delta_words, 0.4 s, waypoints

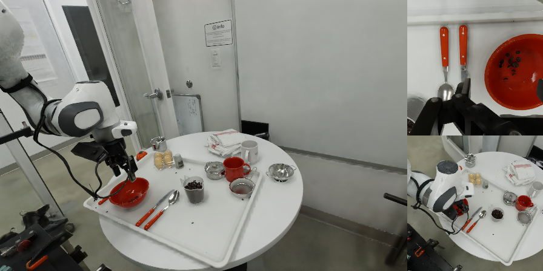R -339 407 580, -1 100 2, -86 -2 50, 75. Camera 578, -6 43 90, 99 14 0

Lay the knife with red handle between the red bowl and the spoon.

R left 24 up 29 away 13 tipnear 1 open 10
